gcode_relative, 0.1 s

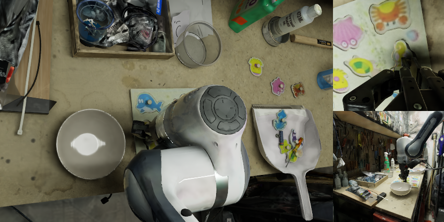R 487 -135 30, -4 -17 -98, 23 96 -17, 11. Camera 444 203 715, 13 -48 -87, -6 -88 48

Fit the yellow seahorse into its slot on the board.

G91 G1 X0.0 Y0.0 Z0.0 A0.0 B0.0 C0.0 S0.0
